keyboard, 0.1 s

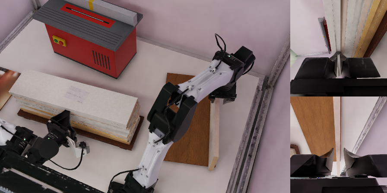R 260 933 653, 7 92 39, 99 -1 -14, 31. L -263 929 583, 53 15 83, -6 99 -14, 4. Camera 1073, 0 82 58, 100 0 0

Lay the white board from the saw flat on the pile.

R> f4 x1 L> a1 r1 s4
